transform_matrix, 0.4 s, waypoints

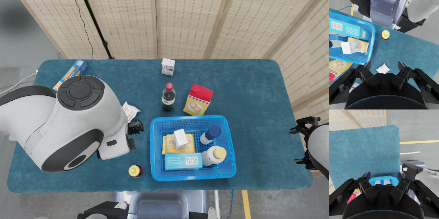R 385 -406 299, 0 0 -100, -100 -3 0, 84. L 355 152 274, 0 0 -100, -40 92 0, 85. Camera 245 10 848, 36 2 -93, 11 -99 2
right matrix: 0.027 -1.000 -0.002 0.385 -1.000 -0.027 -0.002 -0.406 0.002 0.002 -1.000 0.299; gripper: 0.084
left matrix: -0.916 -0.401 -0.003 0.355 -0.401 0.916 0.002 0.152 0.002 0.003 -1.000 0.274; gripper: 0.085

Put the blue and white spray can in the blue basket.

right matrix: 0.027 -1.000 0.000 0.385 -1.000 -0.027 -0.005 -0.407 0.005 0.000 -1.000 0.299; gripper: 0.085
left matrix: -0.911 -0.412 0.000 0.352 -0.412 0.911 -0.005 0.158 0.002 -0.004 -1.000 0.279
